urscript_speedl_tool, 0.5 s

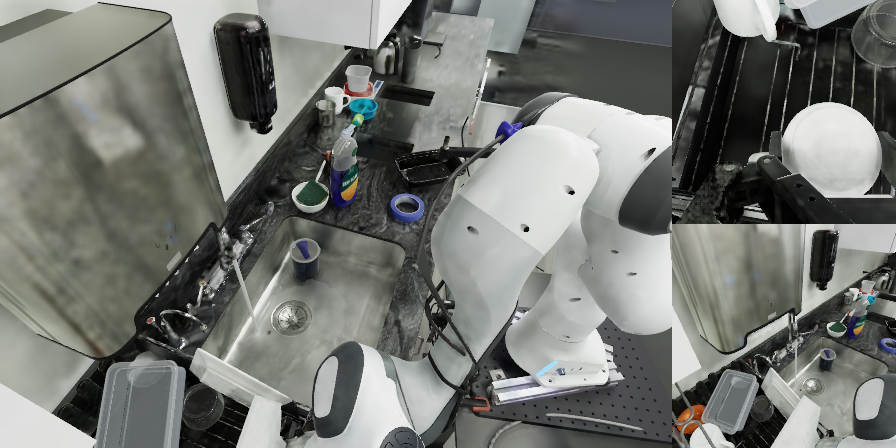R -135 712 128, -59 80 13, 22 0 98, 69. Camera 867, 0 73 69, 100 0 0

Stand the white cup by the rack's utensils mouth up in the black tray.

speedl(in_tool([0.101, 0.015, -0.058, 0.00, -0.02, -0.01]), a=5)
rq_move(172)
